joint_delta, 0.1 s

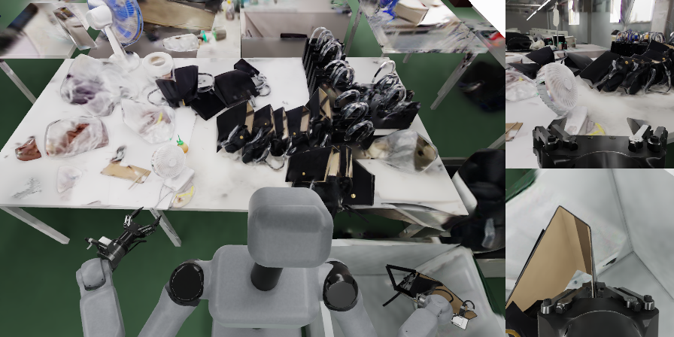R joints -107 63 87 81 114 -12 47, -4 -815 -151, 9 -54 -84, -84 41 -36, 4. L joints 127 -60 -96 -118 -56 10 51, 298 444 185, 89 -36 -27, -37 -93 1, 88. Camera -164 34 1199, 56 0 -83, 2 -100 1

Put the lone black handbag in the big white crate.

R575515365375422555425496
